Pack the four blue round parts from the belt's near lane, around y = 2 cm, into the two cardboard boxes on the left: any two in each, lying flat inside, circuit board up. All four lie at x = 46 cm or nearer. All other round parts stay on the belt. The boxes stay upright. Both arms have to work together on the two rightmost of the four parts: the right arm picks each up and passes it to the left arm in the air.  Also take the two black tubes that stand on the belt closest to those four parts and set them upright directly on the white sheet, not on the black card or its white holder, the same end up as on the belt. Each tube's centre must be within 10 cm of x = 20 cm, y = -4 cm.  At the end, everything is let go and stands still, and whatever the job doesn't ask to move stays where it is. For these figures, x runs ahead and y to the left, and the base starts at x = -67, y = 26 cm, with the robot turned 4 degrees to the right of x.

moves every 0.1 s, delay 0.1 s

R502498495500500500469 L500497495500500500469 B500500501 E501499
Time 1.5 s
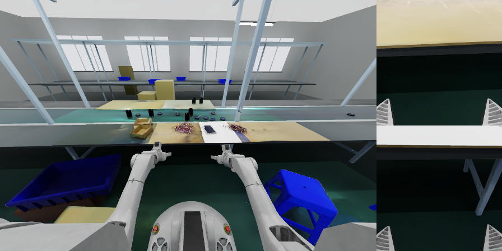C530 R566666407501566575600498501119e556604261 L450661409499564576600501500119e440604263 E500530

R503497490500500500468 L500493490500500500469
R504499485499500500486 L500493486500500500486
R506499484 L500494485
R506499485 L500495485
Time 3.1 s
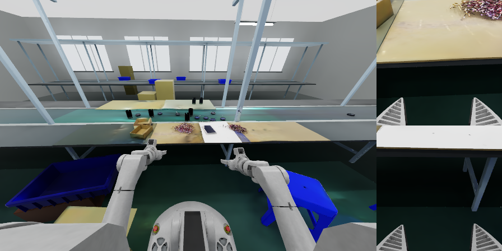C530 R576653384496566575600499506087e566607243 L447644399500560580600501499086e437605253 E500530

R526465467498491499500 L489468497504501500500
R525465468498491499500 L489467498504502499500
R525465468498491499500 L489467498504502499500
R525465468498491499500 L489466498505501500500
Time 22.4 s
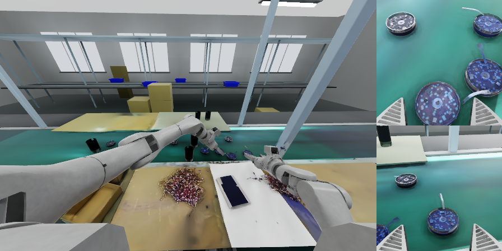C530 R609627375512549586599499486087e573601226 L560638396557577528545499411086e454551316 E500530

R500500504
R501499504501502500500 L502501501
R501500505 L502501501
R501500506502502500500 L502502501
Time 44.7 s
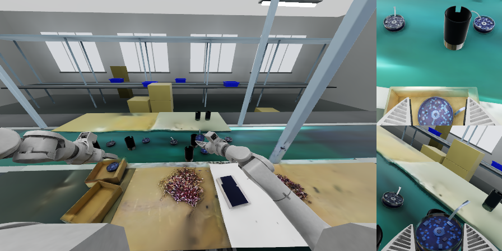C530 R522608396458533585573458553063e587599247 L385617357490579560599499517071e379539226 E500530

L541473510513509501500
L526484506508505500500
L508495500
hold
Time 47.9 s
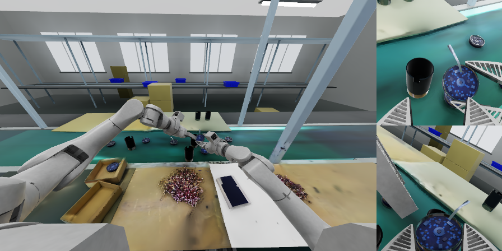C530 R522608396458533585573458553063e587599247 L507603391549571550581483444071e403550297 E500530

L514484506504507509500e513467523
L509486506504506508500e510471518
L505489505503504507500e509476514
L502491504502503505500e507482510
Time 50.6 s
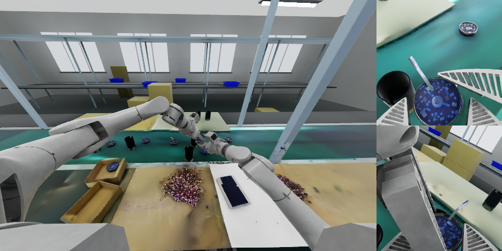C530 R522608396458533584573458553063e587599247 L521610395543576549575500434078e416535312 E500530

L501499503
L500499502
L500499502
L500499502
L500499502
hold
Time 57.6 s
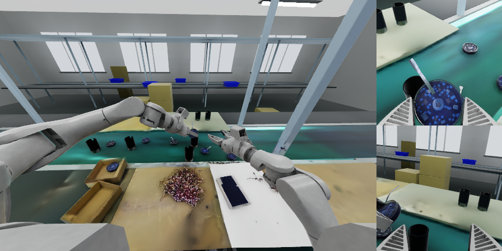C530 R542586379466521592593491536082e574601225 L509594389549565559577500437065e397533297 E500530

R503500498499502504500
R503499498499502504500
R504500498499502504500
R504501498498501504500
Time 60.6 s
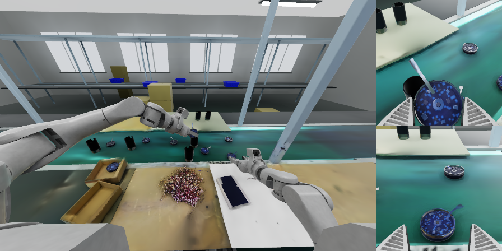C530 R581630373498552586600500503082e571600221 L509594389549565559577500437065e397533296 E500530

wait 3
L501500500e501501500
L503499498500501499490e500503500
L507499495500502498490e500507498
L510499493500503497490e500511497
L513500490499503495490e499515495
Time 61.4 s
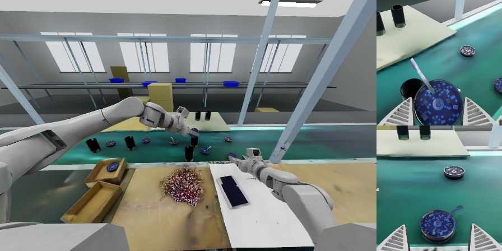C530 R581630373498552586600500503082e571600221 L510592388550564559577498436065e396534296 E500530

L514500488499503494490e499519493
L514500486499504493490e499522491
L513500484499504493490e498525488
L510501483498503493490e498527485
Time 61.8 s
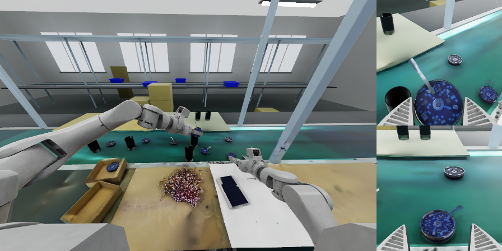C530 R581630373498552586600500503082e571600221 L516589385559557556573491432065e395542292 E500530

L508501483498503492490e498529482
L503501483498503491490e497530477
L497503483498502491490e496531472
L491506484498500492490e496531469
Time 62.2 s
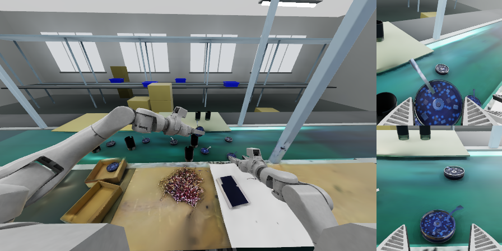C530 R581630373498552586600500503082e571600221 L517584380568549554569481430065e394552284 E500530

L484509484498499493490e496529465
L477511484498499494490e496528460
L470516483497498495490e496525456
L464520482496496495490e496522452
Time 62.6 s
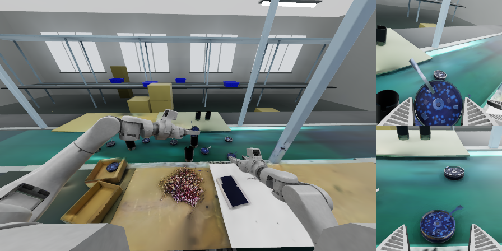C530 R581630373498552586600500503082e571600221 L509583377572541556568474432065e392563270 E500530

L457524481496495497490e496518447
L450529478495494499490e496513445
L446532474495494501490e497508442
L441535470494493502490e498502440
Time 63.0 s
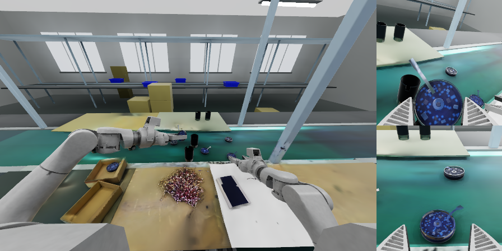C530 R581630373498552586600500503082e571600221 L492587372569539561572470437065e390569252 E500530

L439537466493493504490e499496440
L436539462492493506490e500490441
L435538457492493507490e501484442
L435536453491494508490e502479443
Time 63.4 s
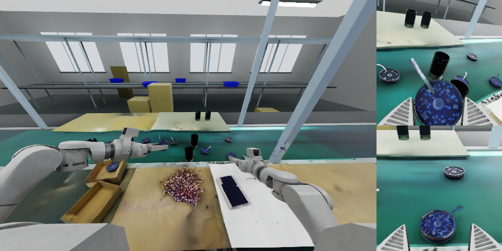C530 R581630373498552586600500503082e571600221 L462598360558548566581472449065e389566226 E500530

L436535449490494509490e502474447
L438530447490494510490e503470451
L440527444489495511490e504466455
L444522445489496511490e505464461
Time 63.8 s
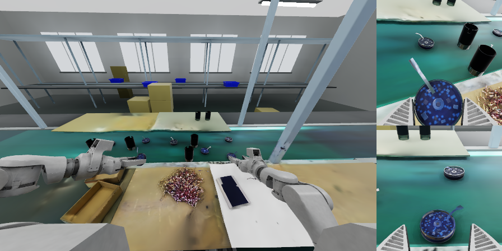C530 R581630373498552586600500503082e571600221 L435607342545561565589479459065e390556206 E500530

L447518446489496511490e505463465
L451513447489497511490e506463470
L456509450489498510490e506464475
L461506454490498510490e506465479
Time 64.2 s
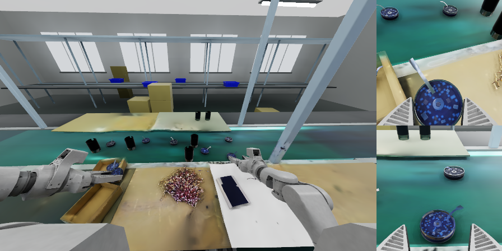C530 R581630373498552586600500503082e571600221 L413611323531575558593489465065e392541192 E500530

L466503458491498509490e506468483
L471501463492499508490e506471487
L475501469492499507490e504475491
L481500475494499505490e503480494
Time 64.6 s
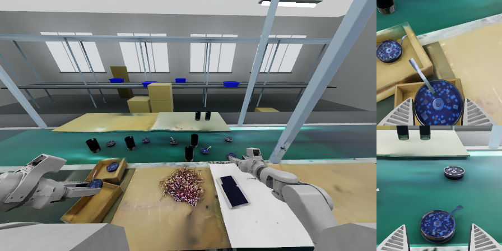C530 R581630373498552586600500503082e571600221 L400610309520584551595497468065e394529186 E500530

L486500482495500504490e503486495
L492500489497500502490e502492498
L496501494e501497499
L498501497
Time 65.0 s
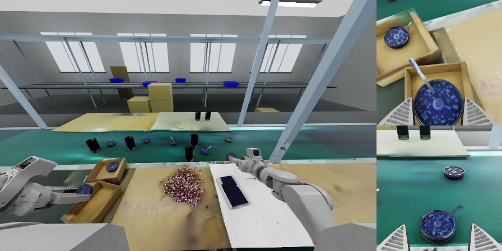C530 R581630373498552586600500503082e571600221 L395609303516587546595499468065e395524185 E500530

L498501498
L498500499
L498500499
L498501499
L498501499
hold
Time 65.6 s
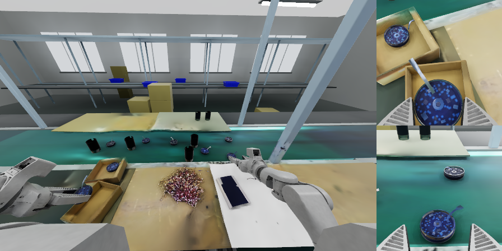C530 R581630373498552586600500503082e571600221 L395610303516587546595500468064e395524185 E500530

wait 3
R500503503500500500505 L501504504
R500505505500500500505 L502509508
R500505507 L502510511
R500503507 L502508511e493495508
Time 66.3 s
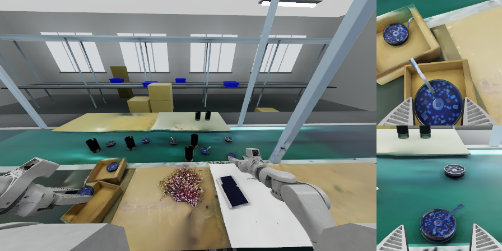C530 R581632374498552585600500503086e571600222 L395612304516588545595499468064e394525186 E500530

R501503507 L502508511e493492509
R501504507 L504510510
R500504507 L505510510
R500504507 L505508511501500500490
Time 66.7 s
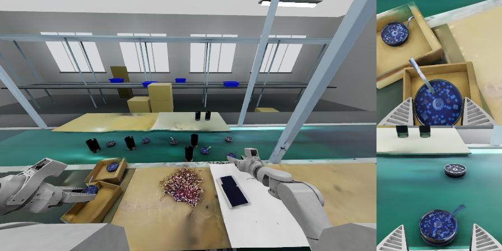C530 R581633376498552585600500503086e571601223 L395617307515588545595500468064e391524190 E500530

R500504507 L504508511e494495509
R501504507 L504510510e493492510
R501503507 L504513507
R500503507 L504511507
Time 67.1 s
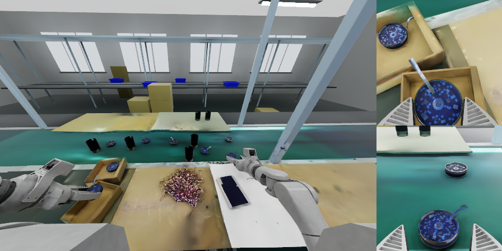C530 R580635379498552585600500503086e571601225 L396621311515588546595500469064e389524193 E500530

R500503507 L503509507
R501503506 L503507507
R501502505 L502507506e497496505
R500502505 L501506505e497495505
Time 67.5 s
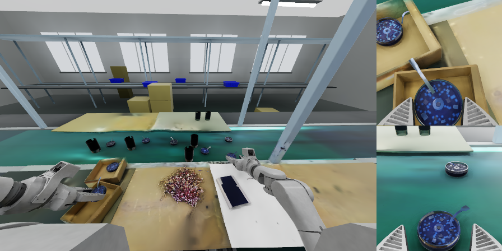C530 R580637381498552585600500503086e571601227 L397625312515588546595500469064e388524195 E500530

R500502505 L503508502
R500502504 L503507502
R501501503 L502504503
R501501503 L501503504
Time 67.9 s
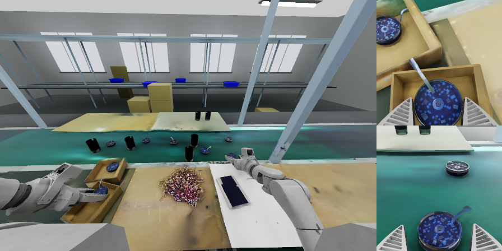C530 R580638382498552585600500503086e571601228 L398628312516588546595499469064e387524197 E500530

R501501503501499500500 L501504504
R500501503 L500503504
R500501503 L500503505
R500501503 L501503505
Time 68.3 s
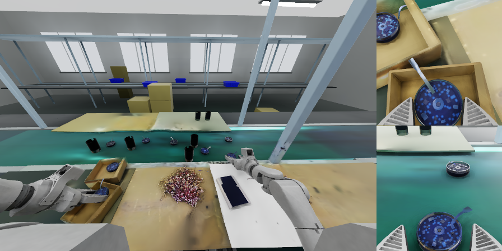C530 R580639383497551586600500503086e571602228 L398630313516588545595499469064e386524197 E500530

R500501503 L501502505
R500501503 L501502505
R500501503 L501503504
R499501503 L500503504
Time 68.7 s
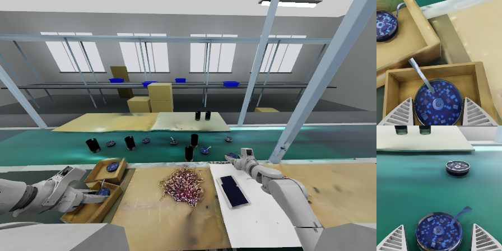C530 R580640384497551586600500503086e571602229 L399632313516588545595499469064e386525198 E500530

R499501503 L500503505
R500501503 L501502505
R500500503 L501501505
L500500504
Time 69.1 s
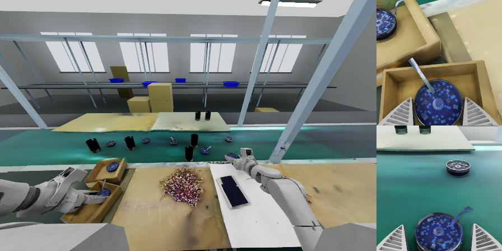C530 R580640384497551586600500503086e571602229 L399633313516588545595499469064e386525199 E500530

L500499504
L500499503
L500499503
L501499503
L501499502
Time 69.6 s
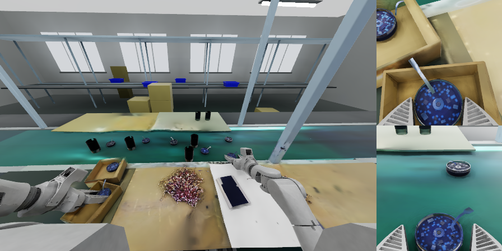C530 R580640385497551586600500503086e571602230 L399634314515588546595500469064e386526199 E500530

hold
hold
hold
R500500500500500500460
R500500500500500500460
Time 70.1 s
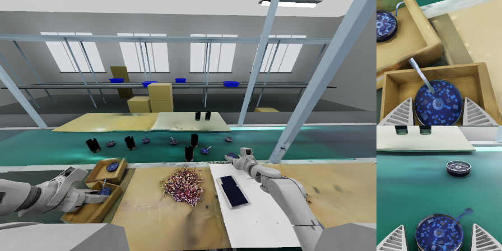C530 R580640385497551586600500504077e571602230 L399634314515587546595500469064e386526199 E500530

R500500500500500500460
R500500500500500500460
R500500500500500500460
R500500500500500500460
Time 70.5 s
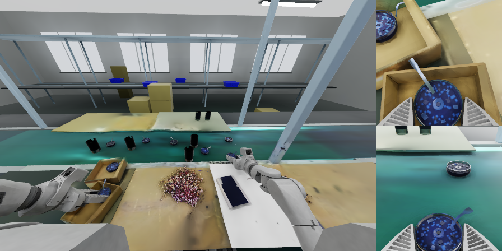C530 R580640385497551586600500504063e571602230 L399634314515587546595500469064e386526199 E500530

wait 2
R500490500
R500480500
R496468500501500500490
R492461501502500500490
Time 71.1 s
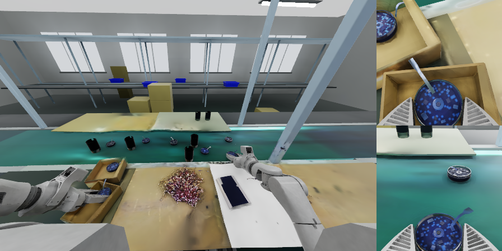C530 R579635385497551586600500504063e571602230 L399634314515587546595500469064e386526199 E500530

R483466504507497501490
R477473505512495502490
R469479503514494502490
R469482503514494501490
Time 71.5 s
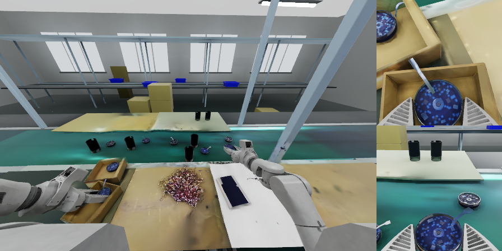C530 R571620387492539592600500509063e571602229 L399634314515587546595500469064e386526199 E500530

R482491501508497501490
R496500498
R501503498
R501503498
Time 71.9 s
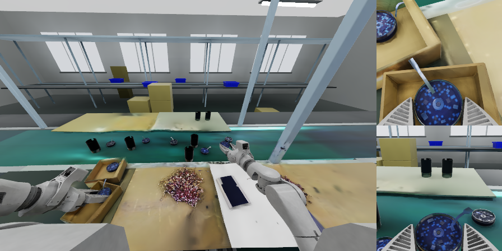C530 R565616388488530595599500513063e570601224 L399634314515587546595500469064e386526199 E500530

R501502498
R501503498
R500502499
hold
hold
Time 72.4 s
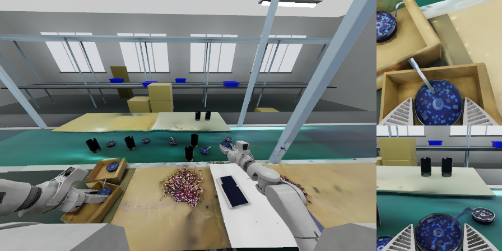C530 R565617388488530595599500513063e570601224 L399634314515587546595500469064e386526199 E500530

hold
R486495505500496498490e504501507
R451485514502487491490e512503522
R417474521503477483490e521504541
R408472520504473476490e528501555
R425476516505476473490e531496558
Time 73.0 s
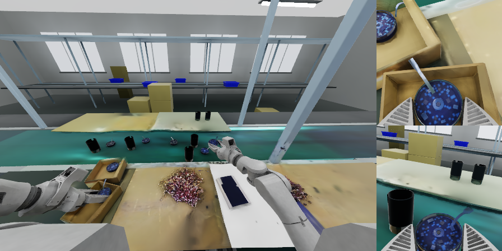C530 R540613392471532590592484535063e575601233 L399634314515587546595500469064e386526199 E500530

R452485511505482475490e529493550
R479490509503490483490e520493534
R496493506502496492490e509496518
R501495504
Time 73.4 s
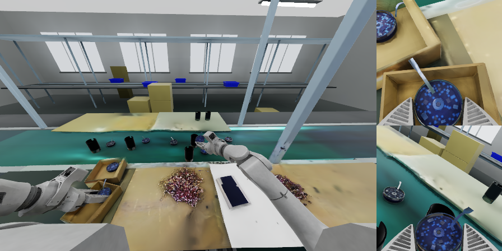C530 R522609395462538584574458552063e584600248 L399634314515587546595500469064e386526199 E500530

R500498501
R500498501
R500498501
R500498501
R500498501
hold
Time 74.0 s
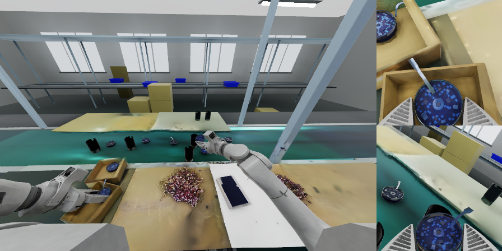C530 R522609395462538584573457553063e585599249 L399634314515587546595500469064e386526199 E500530

hold
hold
L499500500500499500514
L499500500500499500509
L500501499499500500508
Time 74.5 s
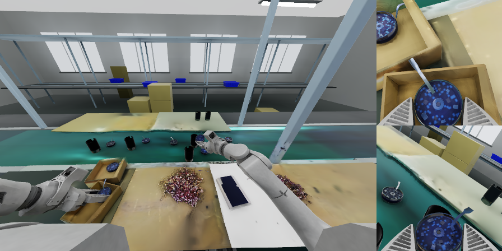C530 R522608395462538584573457553063e585599249 L399633315515587546595500469065e386526199 E500530

L500501498
hold
hold
hold
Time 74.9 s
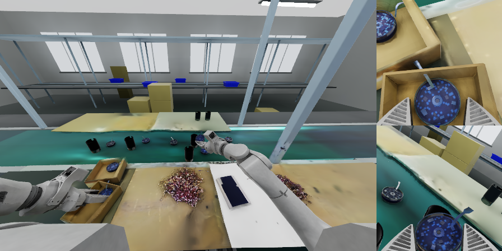C530 R522608395462538584573457553063e585599249 L399634314515588546595500469071e386526199 E500530

hold
L500490500
L500480500
L498469495
L496462490
L509465498500501500500
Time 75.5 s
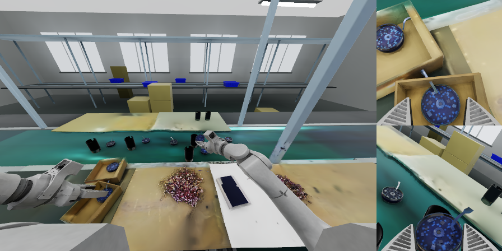C530 R522608395462538584573457553063e585599249 L398623314515587547595500469071e386524198 E500530

L523471509500502500500
L529471521501504500500e490489521
L531472525502504500500e488483526
L519488513
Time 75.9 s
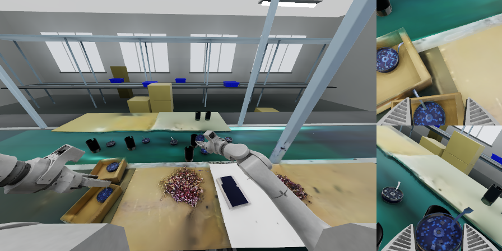C530 R522608395462538584573457553063e585599249 L406609319517586547594499466071e385521200 E500530

L506499503
L499502499
L499502498
L499502498
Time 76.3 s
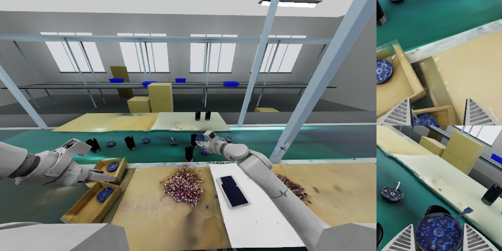C530 R522608395462538584573457553063e585599249 L410607322518586548594500465071e384519203 E500530

L499502498
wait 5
L501500501e499500502
L501501503e499503502
L502502505501498498500e499508502
L502502509502497496500e499514501
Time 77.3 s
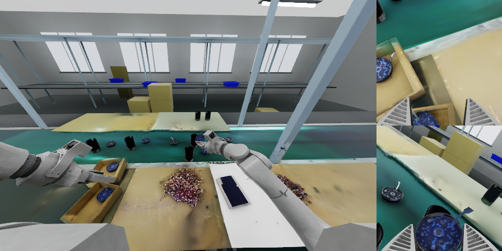C530 R522608395462538584573457553063e585599249 L410608321518586547594499465071e384520203 E500530

L503503513503496495500e499519502
L504502517504495494500e499523503
L507502520504495492500e499526505
L510503524504495491500e499530508
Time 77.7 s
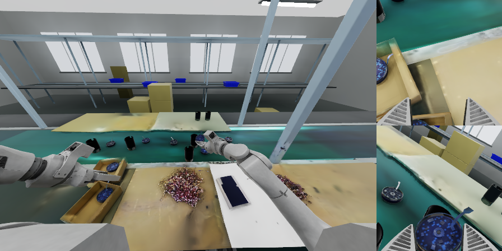C530 R522608395462538584573457553063e585599249 L412612325522584550595493470071e384527204 E500530

L513503528505494491500e500533511
L517502531505495491500e501536513
L521500535505496490500e501537518
L525499538505496489500e502538522
